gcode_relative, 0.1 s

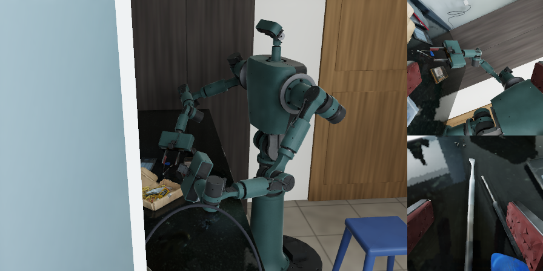R 456 -109 27, 46 56 -69, 77 -64 0, 54. L 498 296 202, -7 -99 10, -37 12 92, 85. Camera 945 1678 831, -32 -88 -34, -94 34 0

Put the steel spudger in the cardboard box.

T1 G91 G1 X0.6 Y0.1 Z0.1 A0.0 B0.0 C0.0 S23.0
T2 G91 G1 X0.0 Y0.0 Z0.0 A0.0 B0.0 C0.0 S86.0
